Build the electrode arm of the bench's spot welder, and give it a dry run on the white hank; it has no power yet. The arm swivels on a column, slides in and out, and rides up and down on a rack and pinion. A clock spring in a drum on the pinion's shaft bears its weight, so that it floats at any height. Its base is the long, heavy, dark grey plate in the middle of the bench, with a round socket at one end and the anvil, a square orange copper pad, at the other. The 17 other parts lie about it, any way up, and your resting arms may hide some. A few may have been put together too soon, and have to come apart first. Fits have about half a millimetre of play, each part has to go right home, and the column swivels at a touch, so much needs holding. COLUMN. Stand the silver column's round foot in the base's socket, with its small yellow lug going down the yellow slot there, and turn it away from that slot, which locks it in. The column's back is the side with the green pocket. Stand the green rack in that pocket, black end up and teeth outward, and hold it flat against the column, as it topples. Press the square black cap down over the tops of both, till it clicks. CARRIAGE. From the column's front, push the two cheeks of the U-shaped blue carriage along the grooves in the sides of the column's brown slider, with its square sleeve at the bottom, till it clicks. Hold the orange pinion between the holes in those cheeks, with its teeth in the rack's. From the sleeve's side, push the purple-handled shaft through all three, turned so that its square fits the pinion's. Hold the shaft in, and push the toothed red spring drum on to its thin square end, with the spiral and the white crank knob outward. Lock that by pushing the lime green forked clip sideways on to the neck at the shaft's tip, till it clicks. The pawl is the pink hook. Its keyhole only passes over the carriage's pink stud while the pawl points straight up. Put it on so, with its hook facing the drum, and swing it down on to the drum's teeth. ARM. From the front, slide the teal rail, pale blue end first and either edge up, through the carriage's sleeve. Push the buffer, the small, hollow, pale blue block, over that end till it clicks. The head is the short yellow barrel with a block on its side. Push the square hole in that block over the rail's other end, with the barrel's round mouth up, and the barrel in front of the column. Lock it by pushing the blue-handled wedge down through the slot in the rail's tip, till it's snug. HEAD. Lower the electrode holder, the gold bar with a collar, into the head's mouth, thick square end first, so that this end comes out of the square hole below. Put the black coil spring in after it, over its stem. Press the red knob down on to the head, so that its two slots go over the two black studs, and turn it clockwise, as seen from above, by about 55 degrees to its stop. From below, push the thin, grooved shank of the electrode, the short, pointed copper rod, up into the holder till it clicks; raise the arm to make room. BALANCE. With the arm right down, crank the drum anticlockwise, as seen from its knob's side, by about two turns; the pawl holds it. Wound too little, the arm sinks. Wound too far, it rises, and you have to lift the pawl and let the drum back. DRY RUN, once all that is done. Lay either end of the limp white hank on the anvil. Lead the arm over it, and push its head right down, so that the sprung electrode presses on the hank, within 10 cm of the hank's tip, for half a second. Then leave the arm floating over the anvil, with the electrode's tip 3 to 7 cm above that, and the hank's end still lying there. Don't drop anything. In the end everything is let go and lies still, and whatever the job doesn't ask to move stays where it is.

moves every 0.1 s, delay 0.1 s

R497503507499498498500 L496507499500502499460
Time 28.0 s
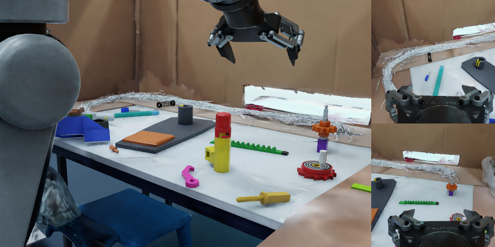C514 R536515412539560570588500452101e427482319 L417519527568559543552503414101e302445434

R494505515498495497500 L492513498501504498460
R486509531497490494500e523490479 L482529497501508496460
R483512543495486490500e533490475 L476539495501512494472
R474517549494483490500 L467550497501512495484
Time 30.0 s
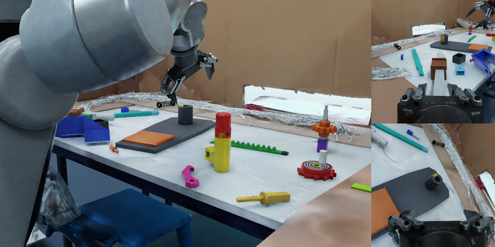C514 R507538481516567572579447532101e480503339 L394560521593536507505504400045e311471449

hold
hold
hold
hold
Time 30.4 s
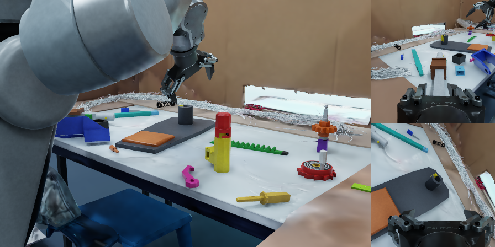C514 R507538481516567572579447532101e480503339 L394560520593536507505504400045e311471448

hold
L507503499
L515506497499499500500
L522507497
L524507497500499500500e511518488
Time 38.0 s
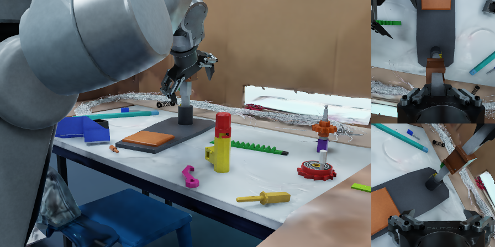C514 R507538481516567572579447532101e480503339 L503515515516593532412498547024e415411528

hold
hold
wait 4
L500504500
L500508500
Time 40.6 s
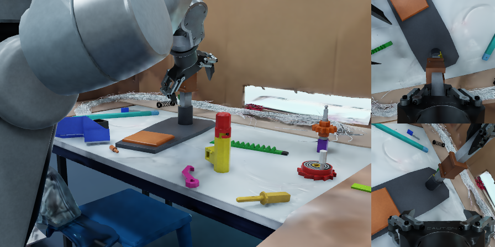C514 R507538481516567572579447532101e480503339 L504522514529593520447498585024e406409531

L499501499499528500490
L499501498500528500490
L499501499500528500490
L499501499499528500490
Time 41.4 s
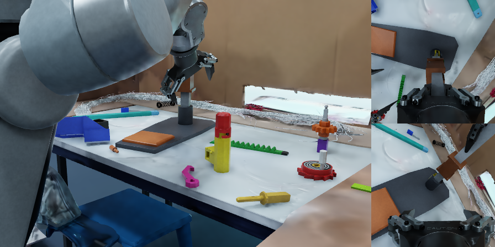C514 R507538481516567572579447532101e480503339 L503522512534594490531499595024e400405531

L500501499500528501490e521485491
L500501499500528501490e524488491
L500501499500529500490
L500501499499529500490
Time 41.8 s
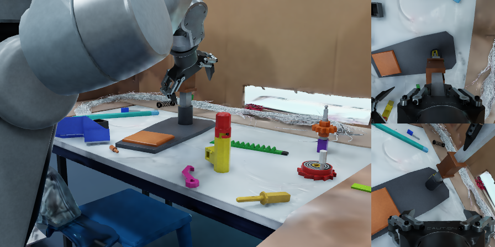C514 R507538481516567572579447532101e480503339 L502522511525594476572498569024e409401528

L500501499499529501490
L500501499500528501490
L500501499500528500490
L500501499499529500490
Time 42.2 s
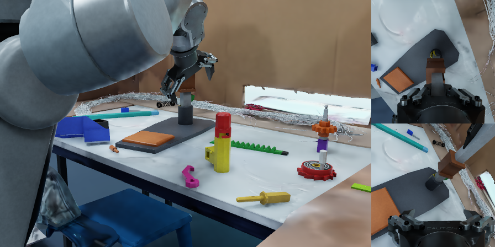C514 R507538481516567572579447532101e480503339 L502522511514594468593498537024e417402525

L500501499499529501490
L501501499500528501490
L500501499500527500490e517518497
L500501499499526500490e514520498
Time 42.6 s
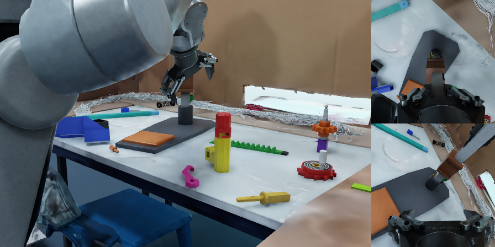C514 R507538481516567572579447532101e480503339 L501522512499594465600499494024e426406522

L500501499499518500490
L500501498500512501490
L500502498500506500490
L500502498e499506502
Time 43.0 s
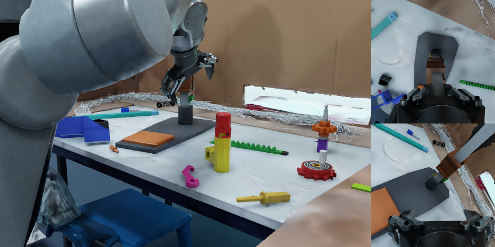C514 R507538481516567572579447532101e480503339 L500522512490594466595499470024e430410521

L499501499e497506503
L500501498
L500502498
L500502498
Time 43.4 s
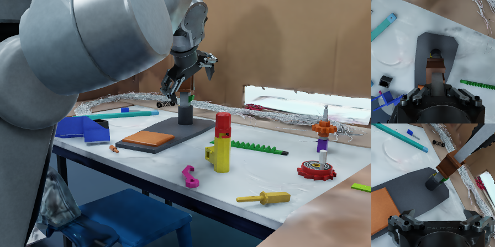C514 R507538481516567572579447532101e480503339 L500522512490594467595499469024e430411522

L500501498
L500501499
L500501499
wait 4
L500501499499500501514
L500501499499500501513
L499501499500500500511
L499498503
L499499503
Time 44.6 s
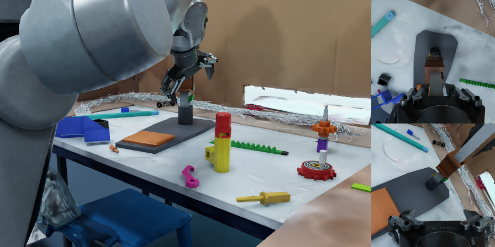C514 R507538481516567572579447532101e480503339 L501523511490593465595498469036e430412522

hold
hold
R506503497499497502460 L500499504
R512506493498494504460 L502497508
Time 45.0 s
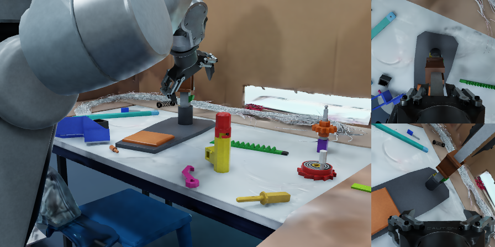C514 R506538480512568572579449534091e482502339 L500522512490593466595499469036e430412522

R530512486495489508460 L503495513498498499500
R538517482493484511462e539492510 L504493516495496498500
R554519478492484511474e546490518 L498494514487488494518e473519517
R552521477491483513486 L492496508481482490518e455523525
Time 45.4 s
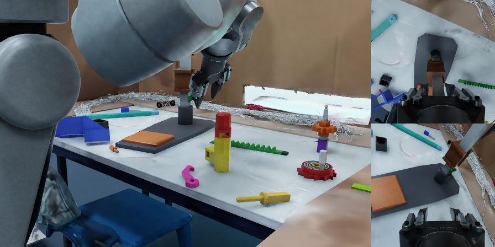C514 R515543475489573567576463553042e493499341 L501520515494591459596495473039e427415524

R555522476490483513500 L483498504476477489512
R554522477491483514500 L483497495473475489500
R549522479491483514500e555474548 L480499494472473490500
R548521480491485513500e561459551 L479499494472471491500e426537510
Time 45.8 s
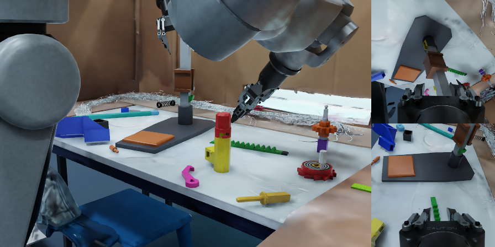C514 R534551466456574550562485577034e514493355 L497518516526570433596476513053e404426532

R538517483493489508500 L479498494473470494500e423537502
R530513485494494505500 L480496493473469495500
R514507491496497503500e524472516 L480494493473468496500
R509504494497500500500 L477497492473468499500
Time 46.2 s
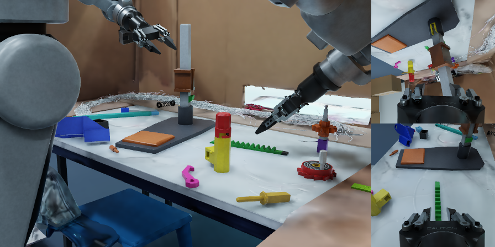C514 R545557461440571537551498586034e531480371 L490516515564538433576483563053e374438533

R503502497 L476498491473467501500e432513478
L476497490472467503500e436509474
Re508487499 L476495490472467505500
Re510484499 L478494490472468507500
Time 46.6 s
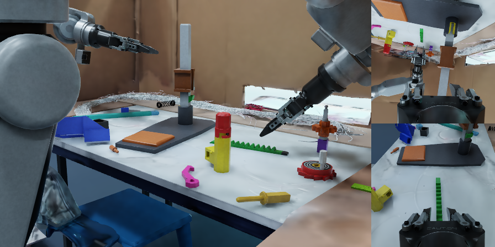C514 R546557461440571536551499586034e534476372 L481516515591519464533517593053e348442524

R502501496 L478501488471468509500
L479506488470469511500
L481512487469471513500
Re508487500 L483516488469472514500
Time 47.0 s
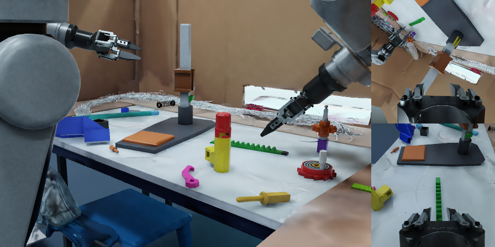C514 R547558460440572535551500586034e536473371 L471519516595529507476560576053e332436515

Re509485501 L483519488467473516500
R502500498 L483519489466474517500
L484517490466477516500
L485518491465479515500e495501496
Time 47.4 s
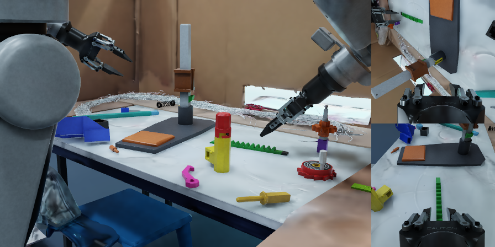C514 R547557460440572536551500586034e538470371 L464530515580556520441575529053e329434513

Re507488502 L483520494463481515500e496502497
Re507487502 L483520496462483514500
R502502497 L480524501462485513500
L479526502461487511500
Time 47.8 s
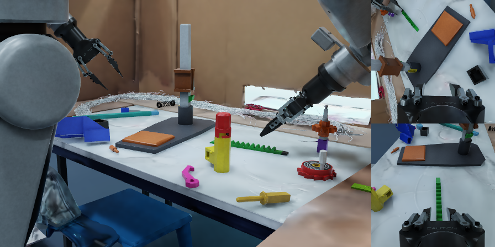C514 R547557460440572536551500586034e539468372 L455541510561579499425558469053e329435512

L476529504460489507500
L475531505460490504500
Re506489502 L471536506463492501500
Re506489502 L472536505465493498500
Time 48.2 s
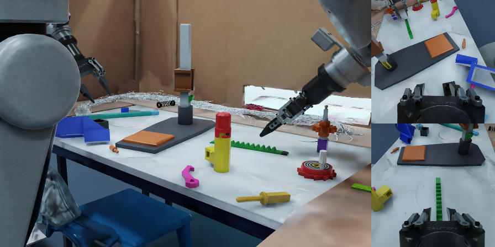C514 R546557461440571536551500586034e539467372 L446551506558570459428521434053e334440515

R501501497 L476531507475495498500e517536503
L482524508486497498500e511532498
L493509508494498498500
L498504505
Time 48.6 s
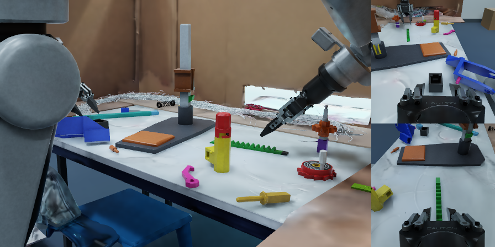C514 R547558460440572536551500586034e540465372 L438562505563550441432500427053e340452517

L501499503
hold
hold
hold
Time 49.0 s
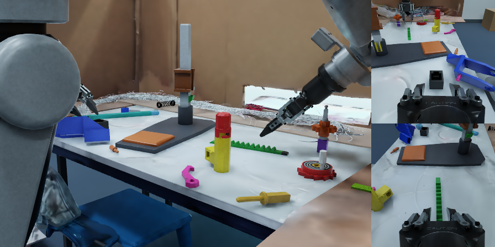C514 R547558460440572536551500586034e541465372 L438562506564550442432500426053e341453517

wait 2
R495505504 L506503495
R490511507 L512507490
R485517508500498500500 L515511485
R484519507 L514512484
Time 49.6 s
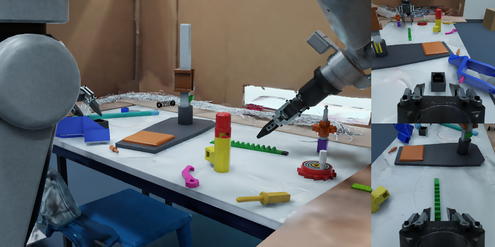C514 R545560462440572536551499586034e540466373 L442563504564550442432501426053e342455517

R487517506 L512511485
R489515504 L510509487e502513495
R492511503 L507507490e499512494
R494507501 L505503494
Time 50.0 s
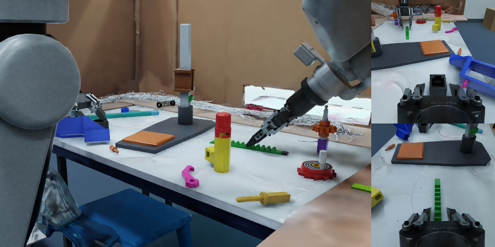C514 R540566465440572536550499587034e539469376 L446568499564550442432501426053e344459517

R498504499499500500466e502497502 L502501498500500500460
R499503499499500500466e502496502 L500501498500500500460
R500501499500500500478 L500501499500500500460
R501501500500501500487 L500501499500500500467
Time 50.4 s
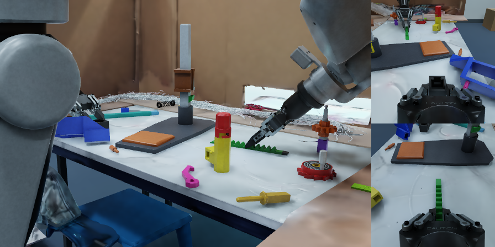C514 R538567466440572535550499587014e539468377 L447568498564550442432501426034e344460516

R500501499500501500487 L500501499500500500467
R499501499499500500487 L500501499500500500467
R499496499
R500492500
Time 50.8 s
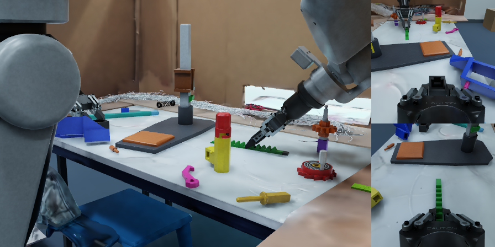C514 R538567465440572535550499586014e539468376 L448568498564550442432501426034e344460516

R500483504500500494490
R498476507500501488490
R492470513501499477490
R487470517501497468490
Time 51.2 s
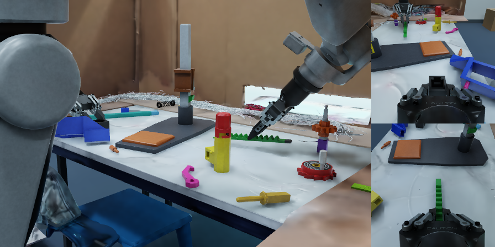C514 R541560467457584535552491585014e542460368 L448568498564550442432501426034e344460516

R480467522505493464490 L499497500
R479469522508491462490 L499492500
R479471520511488462490 L502478501505500500490e484486496
R479472519512485463490 L507466503511501499490e477476495
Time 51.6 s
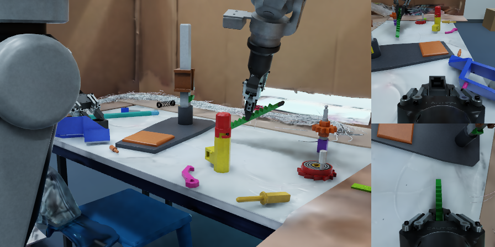C514 R538550474500592540534462586014e543453359 L447567498563551442432501426034e342458516

R480474517514482464490e496507494 L517451503521501496490
R480475517515479466490e494512492 L522444501530501495490
R481480513515477468490 L526436498535501490490
R484481513515475468490 L527435495537500487490
